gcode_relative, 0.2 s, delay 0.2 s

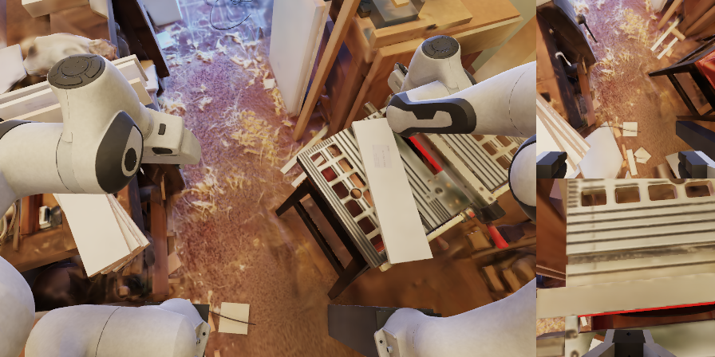R 599 -326 85, 9 -19 -98, -89 -45 0, 0. L 332 303 264, 0 -2 -100, 0 -100 2, 78. Camera 72 62 852, 37 2 -93, 4 -100 0

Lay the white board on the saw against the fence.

T1 G91 G1 X-0.2 Y0.2 Z-18.9
